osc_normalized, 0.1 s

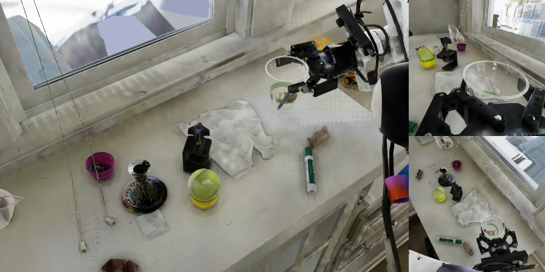R 622 -99 105, 19 96 -21, 98 -19 4, 88. Camera -6 360 744, 62 -26 -74, -39 -92 0

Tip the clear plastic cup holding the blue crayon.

[-0.004, -0.001, -0.009, -0.002, 0.000, 0.098, -1.00]
